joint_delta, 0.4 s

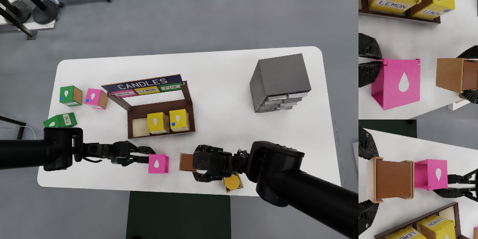R joints -107 -58 149 -113 -52 0 19, 339 -134 61, 3 64 -77, 100 -4 1, 62. L joints 79 152 24 -99 70 -15 -8, 363 33 18, 1 -67 -74, -100 -2 1, 3. Camera 305 -201 861, 24 16 -96, 4 -99 -15

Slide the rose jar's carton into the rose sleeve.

R600597455559482478454493 L500501500500500501500497
